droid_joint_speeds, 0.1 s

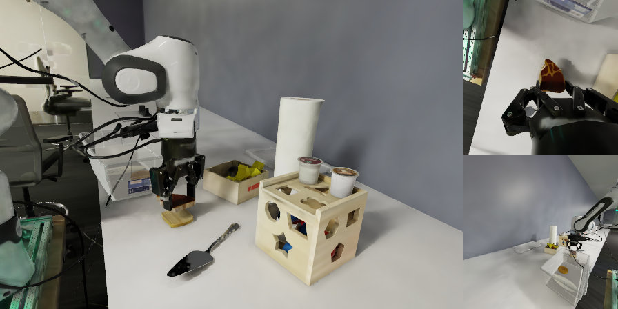R joints -15 -18 8 -160 4 143 53, 369 -51 46, 1 0 -100, 89 46 1, 65. Camera 209 -628 359, 42 85 -31, 90 -43 5

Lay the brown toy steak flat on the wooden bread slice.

[-0.01, 0.08, 0.02, -0.03, -0.06, 0.14, 0.03, 0.70]
